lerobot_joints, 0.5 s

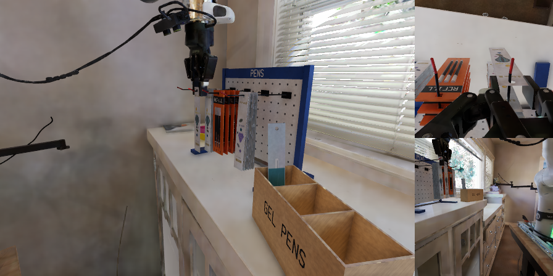R joints -2 2 4 -99 -1 101 14, 576 11 228, 0 0 -100, 21 98 0, 33. Camera 163 -463 272, 66 70 -27, 73 -68 0
{"j1.pos": -2.1, "j2.pos": 2.0, "j3.pos": 3.6, "j4.pos": -98.6, "j5.pos": -0.7, "j6.pos": 101.0, "j7.pos": 14.5, "grip.pos": 38}

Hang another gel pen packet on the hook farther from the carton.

{"j1.pos": -2.3, "j2.pos": 3.3, "j3.pos": 3.6, "j4.pos": -97.5, "j5.pos": -1.2, "j6.pos": 101.2, "j7.pos": 14.4, "grip.pos": 22}
